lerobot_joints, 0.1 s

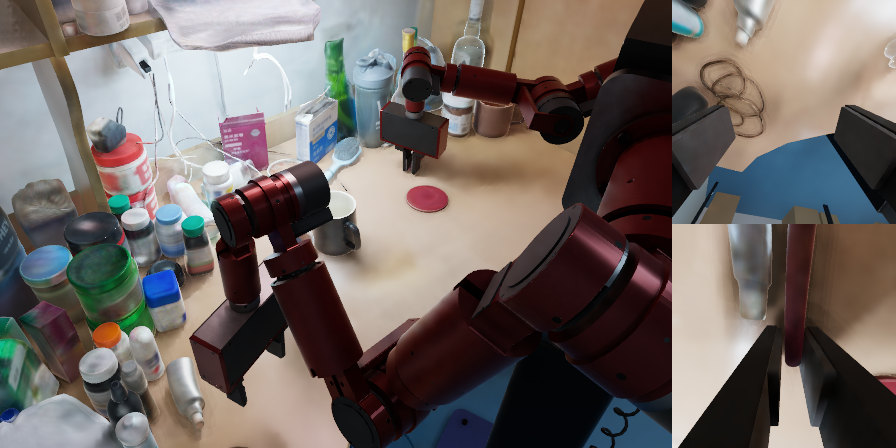R joints 149 -116 81 36 -10 -101 -63, 467 -272 19, -1 -9 -100, -100 4 1, 12. L joints -114 -89 106 -116 -11 138 -23, 377 435 141, 0 0 -100, 0 -100 0, 77. Camera 57 750 798, 39 -64 -66, -85 -52 0
{"right_j1.pos": 149.0, "right_j2.pos": -115.8, "right_j3.pos": 81.2, "right_j4.pos": 36.2, "right_j5.pos": -9.5, "right_j6.pos": -101.4, "right_j7.pos": -62.8, "right_grip.pos": 15, "left_j1.pos": -113.6, "left_j2.pos": -89.0, "left_j3.pos": 106.0, "left_j4.pos": -116.3, "left_j5.pos": -11.4, "left_j6.pos": 138.0, "left_j7.pos": -23.2, "left_grip.pos": 99}

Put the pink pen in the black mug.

{"right_j1.pos": 149.8, "right_j2.pos": -116.5, "right_j3.pos": 82.1, "right_j4.pos": 41.3, "right_j5.pos": -8.8, "right_j6.pos": -105.3, "right_j7.pos": -62.1, "right_grip.pos": 9, "left_j1.pos": -113.6, "left_j2.pos": -89.0, "left_j3.pos": 106.0, "left_j4.pos": -116.3, "left_j5.pos": -11.4, "left_j6.pos": 138.0, "left_j7.pos": -23.2, "left_grip.pos": 99}
